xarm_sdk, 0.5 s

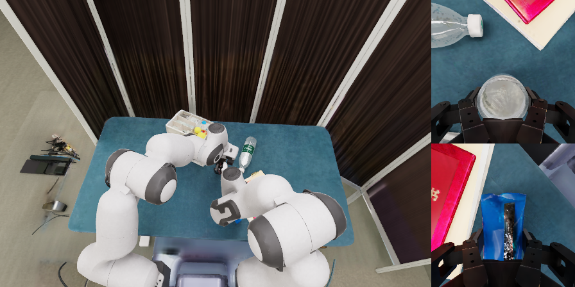R 289 -142 67, -9 -9 -99, -72 70 0, 48. L 511 -89 69, -5 -11 -99, -94 34 1, 54. Camera -92 -38 1229, 54 -1 -84, 1 -100 2
right.set_servo_cartesian([288.8, -141.6, 66.9, 179.9, -7.6, -134.2])
right.set_gripper_position(483)
left.set_servo_cartesian([511.3, -89.2, 68.9, 179.6, -6.9, -109.8])
left.set_gripper_position(543)

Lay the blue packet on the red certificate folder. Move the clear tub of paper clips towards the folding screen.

right.set_servo_cartesian([316.9, -210.3, 64.2, 180.0, -7.8, -142.9])
right.set_gripper_position(485)
left.set_servo_cartesian([477.6, -81.6, 64.2, 180.0, -6.9, -114.5])
left.set_gripper_position(143)
